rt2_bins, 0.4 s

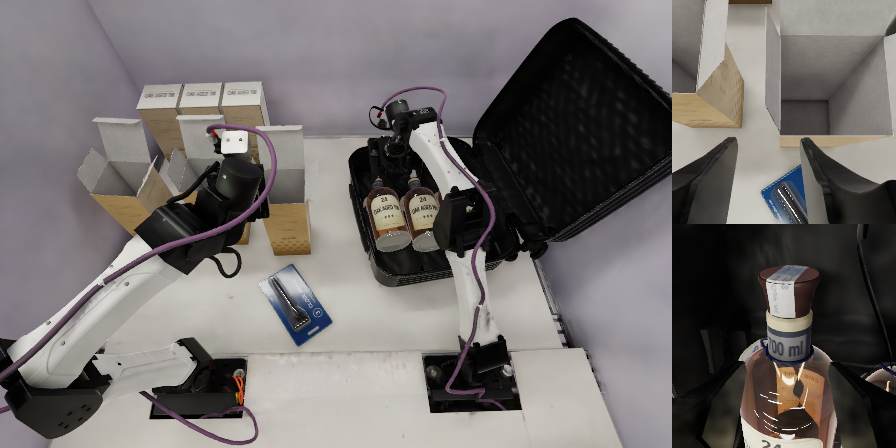R 500 -139 103, 30 21 -93, 15 -97 -18, 60. L 293 173 306, 88 4 -47, 5 -100 1, 44. Camera -108 10 852, 52 -2 -85, -1 -100 1

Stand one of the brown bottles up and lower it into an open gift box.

0 129 132 107 128 129 127 92 160 129 112 128 129 128 137
